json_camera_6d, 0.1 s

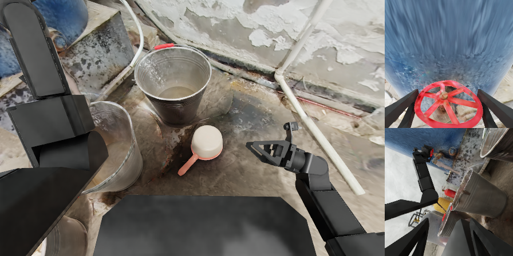R 175 50 492, -94 -34 4, -1 12 99, 56. L -449 -303 376, -72 -45 53, 67 -65 37, 78. Base. Camera 823, -1 -50 -87
{"right": {"position": [0.175, 0.050, 0.492], "rotation": [0.340, -0.933, 0.117, -0.006, 0.122, 0.992], "gripper": 0.056}, "left": {"position": [-0.449, -0.303, 0.376], "rotation": [-0.174, -0.619, -0.766, 0.668, -0.645, 0.370], "gripper": 0.078}, "base": [0.000, 0.000, 0.000]}

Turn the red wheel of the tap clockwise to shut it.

{"right": {"position": [0.175, 0.050, 0.492], "rotation": [0.340, -0.933, 0.116, -0.005, 0.122, 0.993], "gripper": 0.056}, "left": {"position": [-0.450, -0.298, 0.376], "rotation": [-0.151, -0.631, -0.761, 0.766, -0.562, 0.313], "gripper": 0.062}, "base": [0.000, 0.000, 0.000]}
